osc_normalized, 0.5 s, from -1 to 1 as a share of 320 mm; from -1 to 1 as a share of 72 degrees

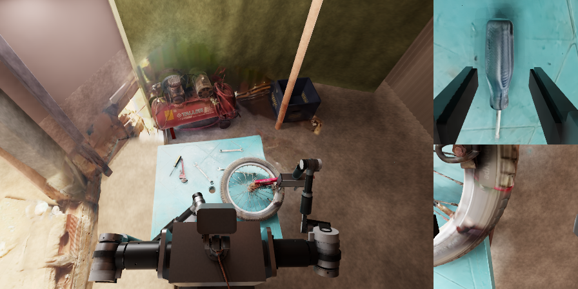R 394 -418 150, -2 1 -100, 1 -100 -1, 82. L 191 134 64, -31 15 -94, -85 40 35, 32. Camera -130 6 1438, 55 -1 -84, -1 -100 0

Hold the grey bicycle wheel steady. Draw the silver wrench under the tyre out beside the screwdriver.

[0.016, 0.006, 0.004, -0.001, -0.008, 0.020, -1.00, 0.011, -0.005, 0.014, -0.002, 0.003, -0.001, 0.26]
